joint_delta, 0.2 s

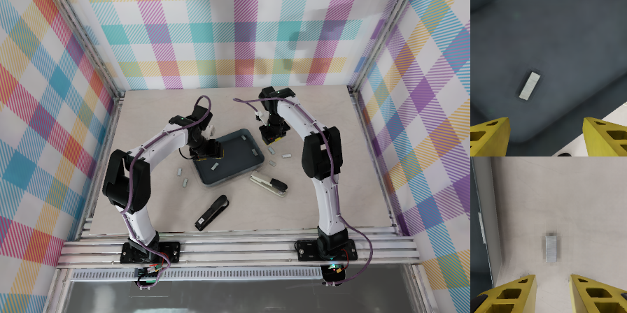R joints 21 131 117 -77 0 -8, 414 -145 72, -1 0 -100, 49 -87 0, 23. L joints -27 104 80 -52 13 -25, 333 95 94, 10 -30 -95, -8 -95 30, 53. Camera -164 2 951, 50 0 -87, -1 -100 -1

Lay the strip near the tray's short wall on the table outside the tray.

R500500500500500500501 L454538546590515773501
